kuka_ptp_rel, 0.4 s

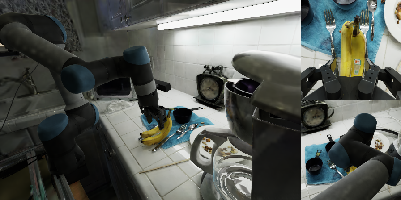R joints -240 -103 126 -117 -79 -66, 349 -241 79, 20 3 -98, 11 -99 -1, 63. Camera 68 -681 402, 48 79 -39, 83 -55 -8

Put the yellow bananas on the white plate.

PTP_REL {A1 -0.51, A2 0.05, A3 0.49, A4 -0.62, A5 -0.07, A6 0.72}
GRIP(84.9)
